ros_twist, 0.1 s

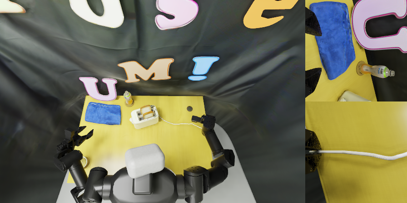R 409 -521 27, -7 -20 -98, 94 -33 0, 4. L 375 439 229, 74 -32 -60, -39 -92 1, 60. Camera 50 -35 1367, 43 -1 -90, -1 -100 0

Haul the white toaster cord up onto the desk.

right_twist: {linear: {x: -0.127, y: 0.146, z: 0.137}, angular: {x: 0.00, y: 0.00, z: 0.00}}
right_gripper: {position: 0.000}
left_twist: {linear: {x: 0.000, y: 0.000, z: 0.000}, angular: {x: 0.00, y: 0.00, z: 0.00}}
left_gripper: {position: 0.060}
